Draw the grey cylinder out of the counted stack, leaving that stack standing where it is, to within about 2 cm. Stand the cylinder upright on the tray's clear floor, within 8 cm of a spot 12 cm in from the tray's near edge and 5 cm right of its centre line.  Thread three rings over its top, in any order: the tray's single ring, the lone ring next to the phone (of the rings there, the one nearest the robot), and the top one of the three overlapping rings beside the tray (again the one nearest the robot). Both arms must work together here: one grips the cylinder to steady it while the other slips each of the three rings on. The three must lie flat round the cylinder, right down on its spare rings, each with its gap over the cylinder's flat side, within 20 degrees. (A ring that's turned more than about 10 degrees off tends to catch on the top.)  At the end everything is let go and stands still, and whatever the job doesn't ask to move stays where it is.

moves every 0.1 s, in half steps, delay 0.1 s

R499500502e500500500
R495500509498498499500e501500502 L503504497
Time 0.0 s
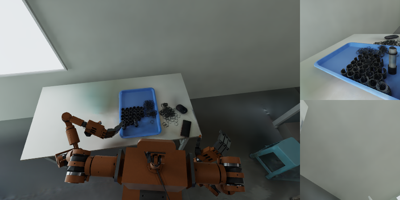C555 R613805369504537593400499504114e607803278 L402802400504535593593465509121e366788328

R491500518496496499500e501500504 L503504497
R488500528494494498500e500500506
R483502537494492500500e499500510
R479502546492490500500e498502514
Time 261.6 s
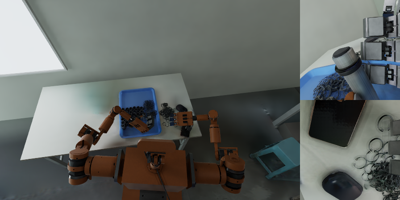C555 R575836411544587522555493417085e623788330 L486830429523510597596480479026e396778355

R499502496500504500500
R499500496500506500500
R499502496
hold
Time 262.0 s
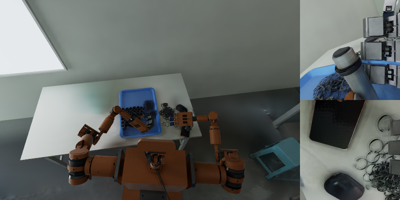C555 R574836411544587521552494415085e623790327 L486830429523510597596480479026e396778355

hold
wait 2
R495500488500512500500
R492500477500522500500
R491504473500522500500
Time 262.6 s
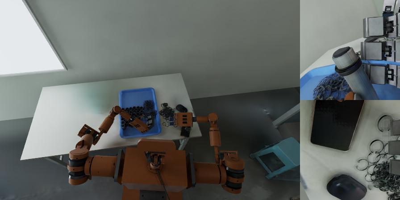C555 R574835409545587518547493412085e623792323 L486830429523510597596480479026e396778355

R491504474500524500500
R489502474500526500500
R489504474500522500500
R489502474500522500500
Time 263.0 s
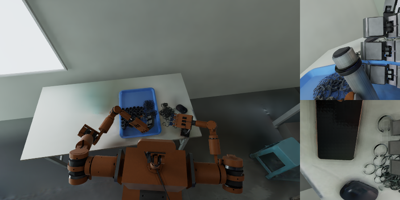C555 R573835404548587509531493405085e621797311 L486830429523510597596480479026e396778355

R487502473500526500500
R488504476500524500500
R488502476500522500500
R486502475500524500500
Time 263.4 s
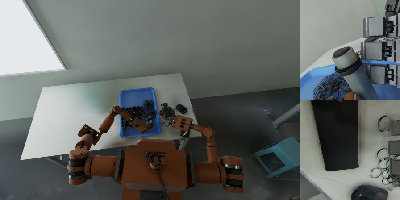C555 R570836399549587501514493401085e617801299 L486830429523510597596480479026e396778355

R486502477500522500500
R487502480500522500500
R487502480500520500500
R488502482501518498500
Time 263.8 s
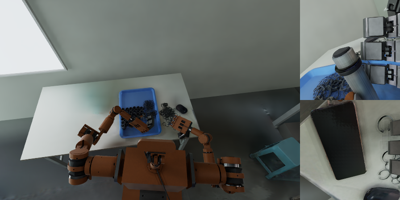C555 R568836395548587493497493400085e610802289 L486830429523510597596480479026e396778355

R490500485498516499500
R489500487498514499500
R491502487500514500500
R491502489500512500500
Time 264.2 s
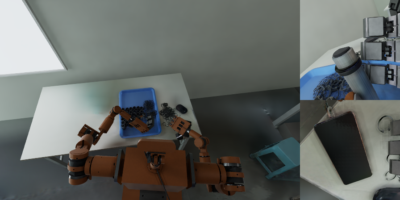C555 R566835392547587487486493401085e602802282 L486830429523510597596480479026e396778355

R493502490500512500500
R493500490500510500500
R493500490500508500500
R493500494500508500500
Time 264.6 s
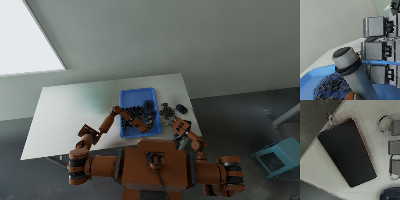C555 R564836390546587483478493403085e596802277 L486830429523510597596480479026e396778355

R495502495500508500500
R495500495500506500500
R495500495500506500500
R495500495
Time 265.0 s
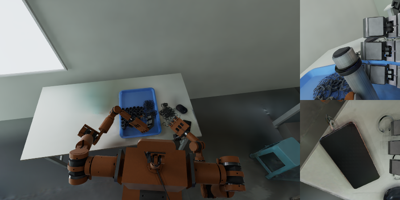C555 R563836389545587481473493404085e592801274 L486830429523510597596480479026e396778355

R495500495500504500500
R495502495500506500500
R495502496
R495500496499504502500
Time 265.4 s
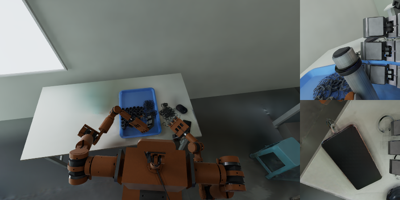C555 R562836388545587480469494405086e588800272 L486830429523510597596480479026e396778355

R497500495498506501500
R497500495
R495500496500504500500
R495500496500506500500
